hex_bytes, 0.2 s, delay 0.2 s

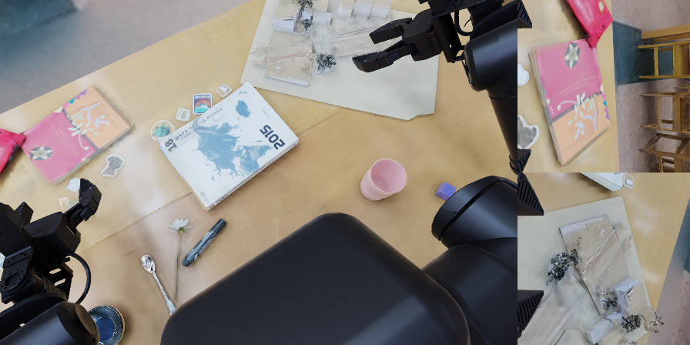R 235 621 498, -54 76 36, 57 2 82, 75. L -399 645 183, -35 57 74, 91 0 42, 108. Camera 783, 0 95 32, 100 0 0

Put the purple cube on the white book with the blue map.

5DA72168E7F970B7E64E0800800800800800800000
